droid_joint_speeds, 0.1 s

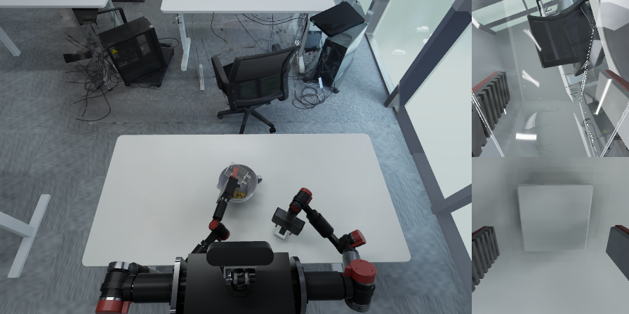R joints 139 -71 -131 -99 50 121 -97, 300 -240 65, 0 0 -100, 53 85 0, 70. L joints -82 -118 134 -86 83 27 50, 541 8 218, 95 -30 -10, -1 32 -95, 57. Camera -88 17 1369, 53 -1 -85, -1 -100 1

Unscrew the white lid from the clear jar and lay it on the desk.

[0.00, 0.00, 0.00, 0.00, 0.00, 0.00, 0.00, 0.00, -0.01, 0.39, 0.09, -0.69, -0.89, 0.47, -0.57, 0.77]
